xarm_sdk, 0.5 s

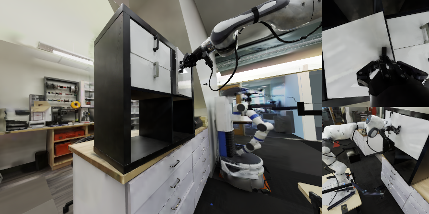R 665 -183 586, 93 -4 -38, 13 97 21, 20. Camera 391 519 265, 56 -82 5, -82 -57 -5
arm.set_servo_cartesian([665.4, -183.2, 585.7, 151.2, 64.6, 146.0])
arm.set_gripper_position(190)

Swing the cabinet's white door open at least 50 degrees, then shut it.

arm.set_servo_cartesian([609.2, -193.6, 583.4, 151.5, 64.9, 157.0])
arm.set_gripper_position(3)
